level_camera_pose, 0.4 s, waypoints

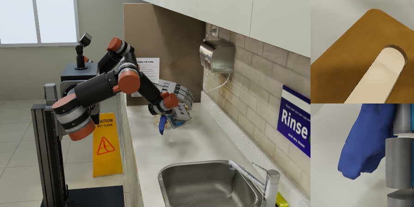R 58 687 1659, -65 67 36, -75 -63 -21, 0, tips -97 -75 129, -83 -87 116, -50 -87 91, -26 -104 88. L 100 714 1900, 8 85 51, 97 -19 16, 142, tips -102 41 146, -158 206 126, -126 221 127, -95 236 126. Camera 840, 0 34 94, 100 0 0
R515672665435567536425437479000t500500500i500500500m500500500r500500500 L525678725508585551597481516142t500500500i500500500m500500500r500500500

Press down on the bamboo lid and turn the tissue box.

R518667675430542557448415498000m500500499 L521679719511587547598482510144t500501500
